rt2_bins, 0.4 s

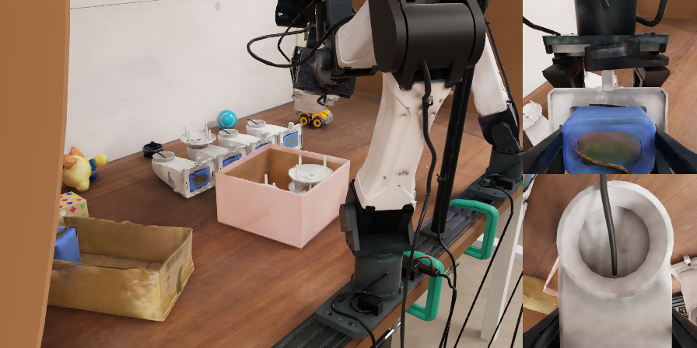R 338 -56 193, -11 40 -91, -76 -63 -19, 63. L 291 -17 242, 66 -67 -35, -75 -64 -20, 57. Camera -289 807 480, 61 -69 -40, -75 -66 -1

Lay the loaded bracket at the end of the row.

0 128 128 127 128 130 127 195 129 128 128 128 128 128 213
